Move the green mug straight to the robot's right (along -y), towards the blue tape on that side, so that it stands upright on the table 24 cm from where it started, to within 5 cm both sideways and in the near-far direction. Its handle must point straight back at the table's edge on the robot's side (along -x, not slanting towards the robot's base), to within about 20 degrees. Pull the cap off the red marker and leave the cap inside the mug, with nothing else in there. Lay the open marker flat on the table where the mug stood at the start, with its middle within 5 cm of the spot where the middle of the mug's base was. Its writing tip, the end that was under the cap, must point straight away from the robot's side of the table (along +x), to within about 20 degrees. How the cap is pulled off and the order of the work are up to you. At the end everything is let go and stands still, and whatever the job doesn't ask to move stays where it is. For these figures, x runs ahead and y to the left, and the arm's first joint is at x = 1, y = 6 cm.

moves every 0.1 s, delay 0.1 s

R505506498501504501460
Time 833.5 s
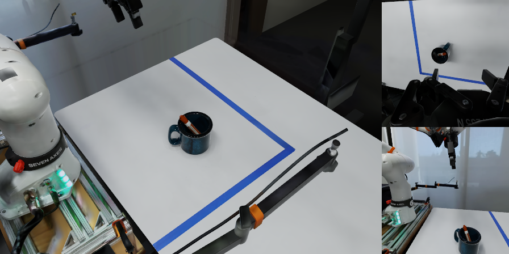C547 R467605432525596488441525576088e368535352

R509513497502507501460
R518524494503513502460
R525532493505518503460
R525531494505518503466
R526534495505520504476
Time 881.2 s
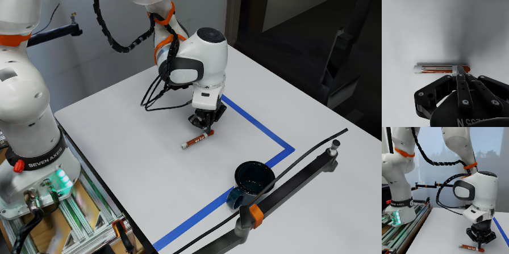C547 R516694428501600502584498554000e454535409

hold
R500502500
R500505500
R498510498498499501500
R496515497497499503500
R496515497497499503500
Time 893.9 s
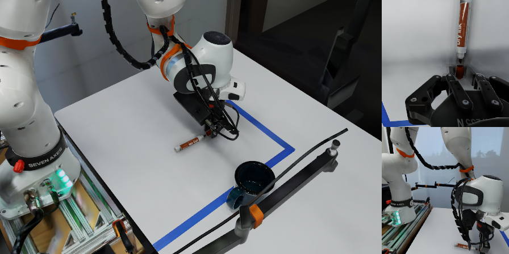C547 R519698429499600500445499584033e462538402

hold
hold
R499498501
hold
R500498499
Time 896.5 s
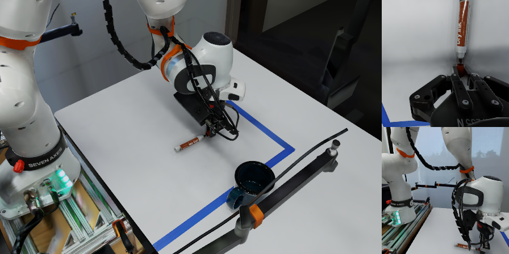C547 R519698429499600500446500584018e462538402

hold
R501493500500503500490
R501486500500506500490
R503471496500513500490
R503458492500519500490
R504451482500523501490
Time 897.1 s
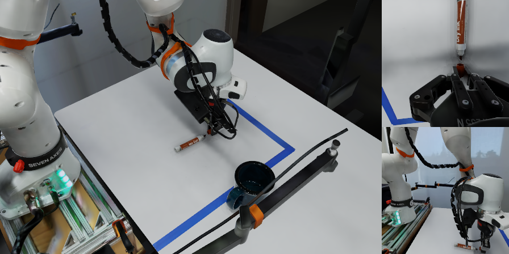C547 R521694429501600500452500588018e460536401

R505447475500525502490
R507449466500526503490
R509453459501527503490
R511458455501527503490
R513462453501527503490
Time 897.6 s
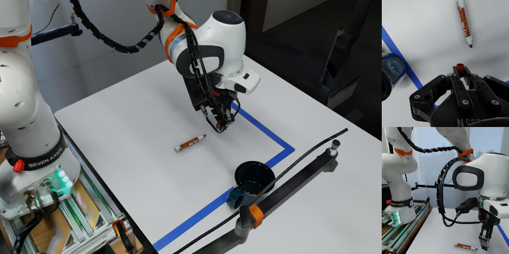C547 R527675414502600499486501599018e448527394

R513471456501525503490
R513478459502523503490
R512485469502519503490
R514492470502518503490
R517496469502519503490
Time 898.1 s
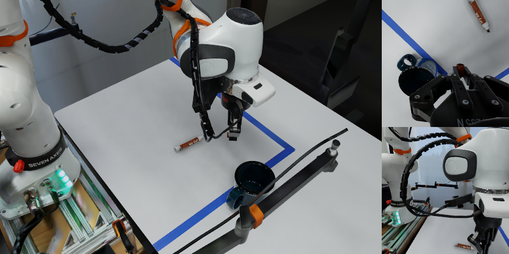C547 R532667398503600499512501599018e444524388

R517498471502517504490
R520501468502518504490
R521504469502517504490
R521506472501516503490
R518507480501512503490
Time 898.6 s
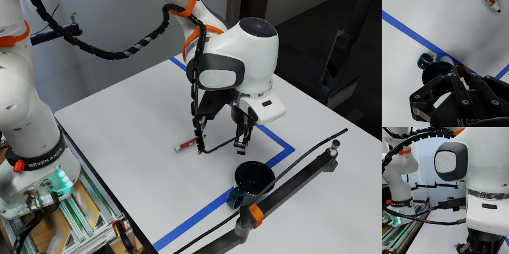C547 R536665384502600499534500594018e445524385

R516507486501510503490
R515506489502508504490
R514506490502508504490
R513505491502507503490
R512505492502506503490
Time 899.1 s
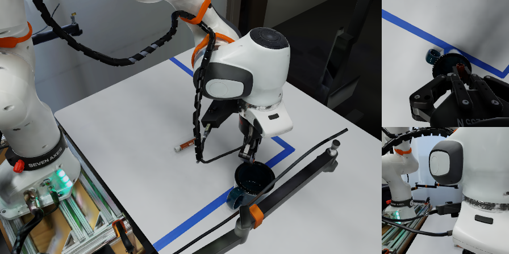C547 R540666377502600499545500590018e448526384

R510505495502505503490
R510505496502505503490
R510505496502505503490
R510505496502504503490
R509505498502503504490
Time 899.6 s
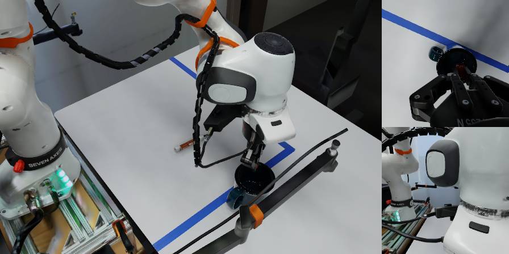C547 R541666373503600499550500587018e449526384

R508505500502502504490
R508504502502502503490
R507504503502501503490
R507504503502501503490
R507504503502501503490
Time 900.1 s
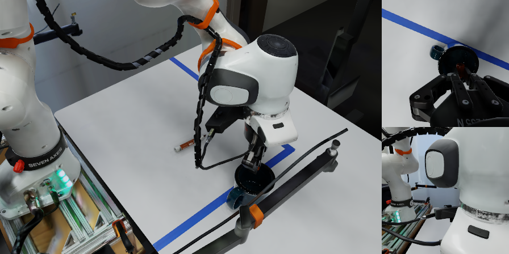C547 R542666372502600499551500586018e451527384

R506504503
R505504502
R503503502
R501501501
hold
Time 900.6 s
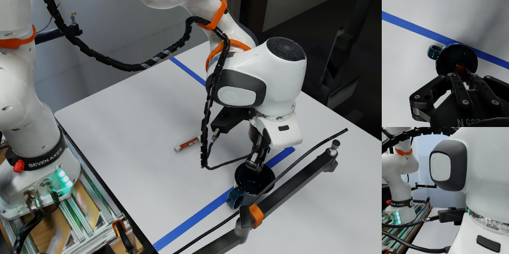C547 R544668373499600500553500585018e453528384

R499498501
R498498500
R498498500
R498498500
R498498501
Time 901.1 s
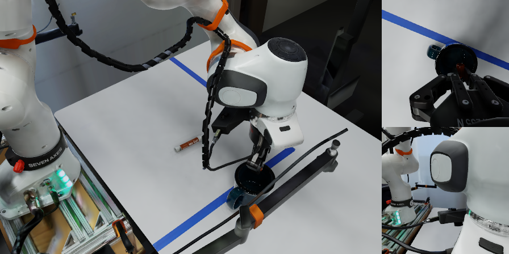C547 R544668373499600500552500586018e453529384

R498498501
R498498501
R498498501
R498498500
R498499500
R497499500
R497500500
R497500500
hold
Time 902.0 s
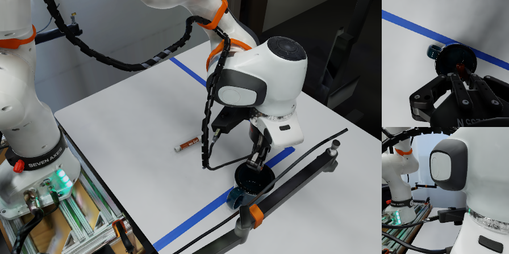C547 R544667373500600501552500586018e453528384

hold
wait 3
R501506500
R501512500
R501524499
R502536499
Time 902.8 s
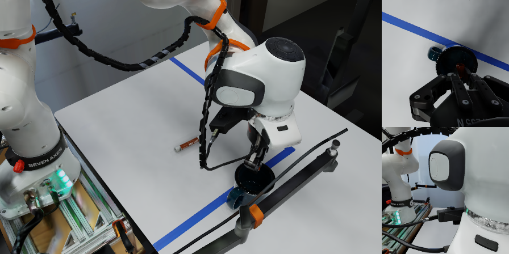C547 R542668373499600501552500585018e453529384

R504543497
R506547496
R507540496
R509533497
R510524497
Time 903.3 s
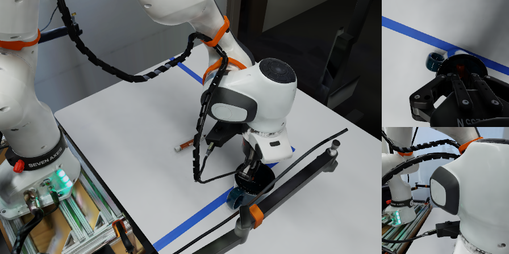C547 R540680373498600502552500585018e459532385

R511518498
R512513498
R513510498
R513508498499499498514
R513508497499499498507
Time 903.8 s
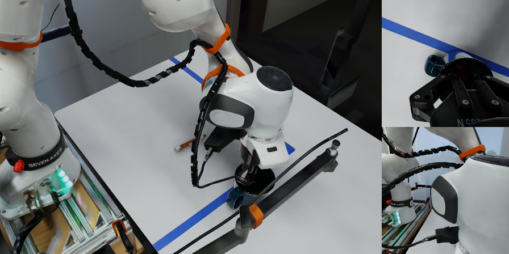C547 R540683373497600501552500585018e462534385

R512508497499499498507
R512508497
R510508498
R507506499
R504504500
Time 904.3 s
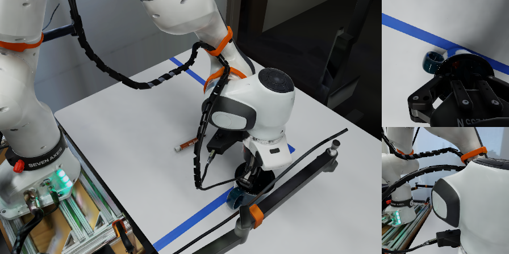C547 R542685373499600501552500586024e463536386

R502501500
hold
R500497500
R499498500
R498490500
R498482500
R496465502500500500535
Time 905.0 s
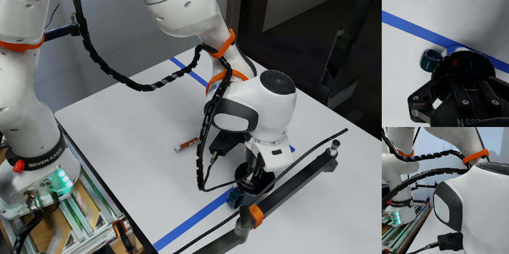C547 R544685373500600500551500586024e464536386

R493449504500500500535
R481437513500500502532
R470430522499501503522
R462435527499501503512
R458443528499502503500
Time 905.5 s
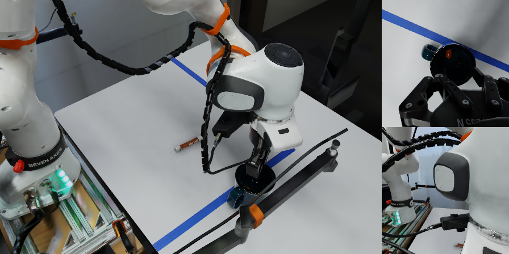C547 R545669376502600501550498586058e454529385

R461459520499502503500
R466472512498502503500
R473485503498502503500
R478493499497503503500
R482497497497503503500
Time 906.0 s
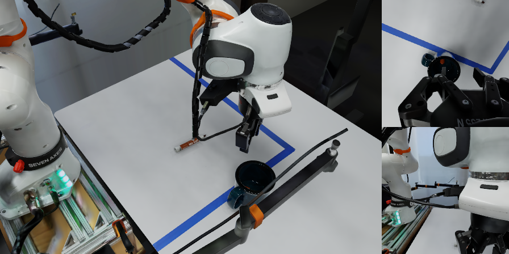C547 R538656384502600503550497587059e441522384

R484498497497502503500
R486497497498502503500
R486497497498502503500
R488497498498502502500
R491497500
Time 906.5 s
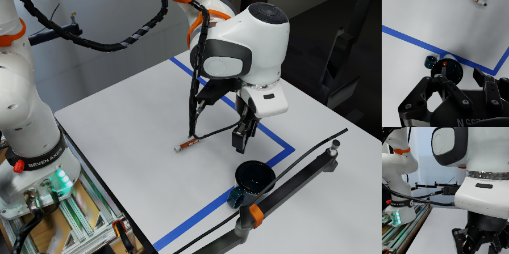C547 R536656383500600501551499586059e439522383

R495497501
R498499500
hold
hold
hold
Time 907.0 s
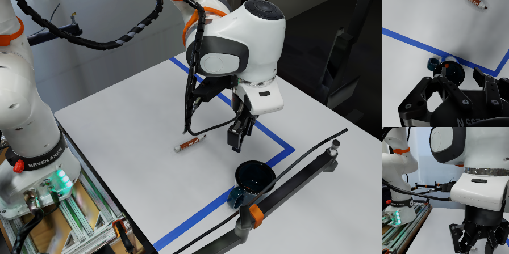C547 R534655383499600500552500585059e437521383

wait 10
R502500500
R502499500
R502499500
R502499500
R502499500
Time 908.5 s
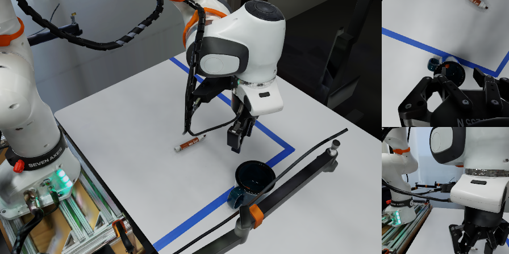C547 R534655383499600500552500585059e438521383

hold
hold
hold
hold
hold
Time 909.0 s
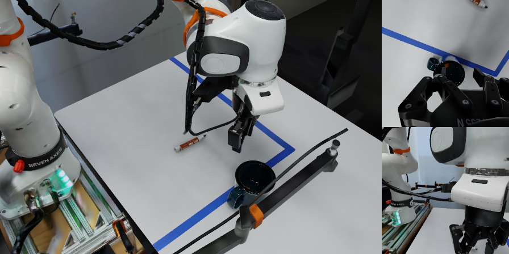C547 R534655383500600500552500585059e438521383

hold
hold
hold
hold
hold
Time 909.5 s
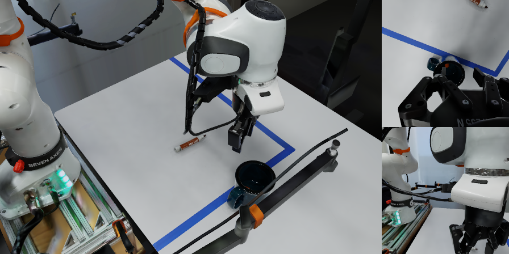C547 R534655383500600500552500585059e438521383

done
